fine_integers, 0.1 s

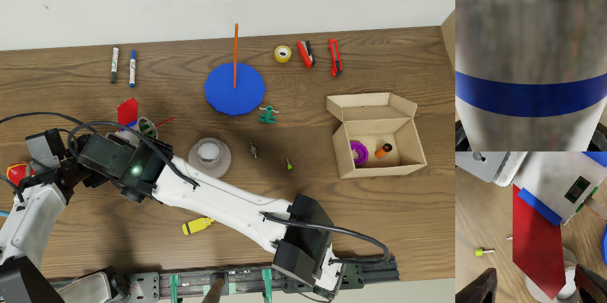R 279 138 197, 46 15 -87, 81 -48 35, 53. L 337 285 95, 57 -19 -80, -78 -42 -46, 69. Camera 54 -25 835, 34 -2 -94, -7 -100 0
27899,13779,19710,24949,15388,7410,5330,33650,28539,9509,-23417,15789,-9090,6873

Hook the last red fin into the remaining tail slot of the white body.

27965,13732,20623,25034,15326,7653,5246,33653,28540,9530,-23404,15798,-9091,2814
